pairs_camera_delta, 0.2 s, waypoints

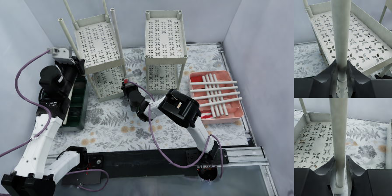R -110 -95 981, -32 -85 43, 95 -29 14, 14. L -279 -158 754, 12 -85 51, 99 10 -8, 14. Camera 929, -2 -49 -87

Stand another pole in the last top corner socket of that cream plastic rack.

R: position x=-1 y=+0 z=-2 rotation rx=+0.3 ry=-0.3 rz=+0.1 grip=-14 | L: position x=+0 y=+8 z=+12 rotation rx=-0.5 ry=+0.0 rz=+0.0 grip=-14
